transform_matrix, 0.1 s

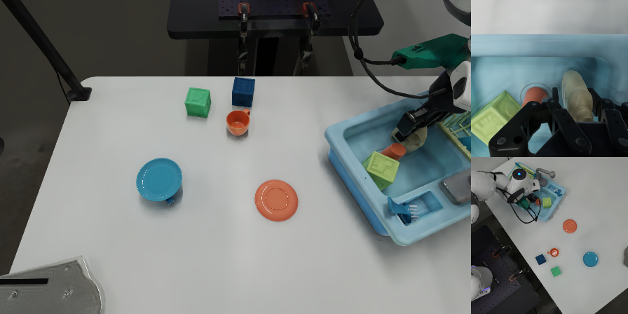R 514 250 82, 0 -1 -100, -35 94 -1, 44. Camera 813 -144 558, -46 1 -89, 3 100 0
matrix: -0.936 -0.353 0.000 0.514 -0.353 0.936 -0.013 0.250 0.005 -0.012 -1.000 0.082; gripper: 0.044

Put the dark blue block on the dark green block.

matrix: -0.924 -0.381 0.005 0.514 -0.381 0.924 -0.004 0.250 -0.003 -0.005 -1.000 0.132; gripper: 0.045
